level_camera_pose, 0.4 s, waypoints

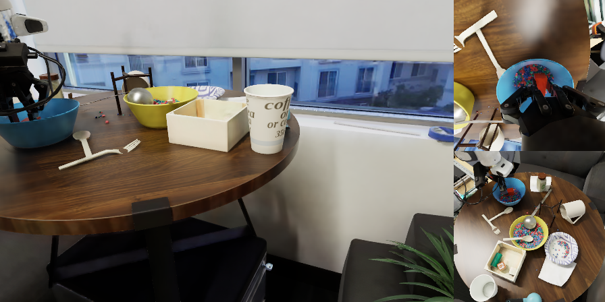R -421 201 590, -5 99 14, -98 -2 -20, 30. Camera 245, -1 42 91, 100 2 0
R395550398495599514402498480030

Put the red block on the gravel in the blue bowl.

R392550399493599514402496480000
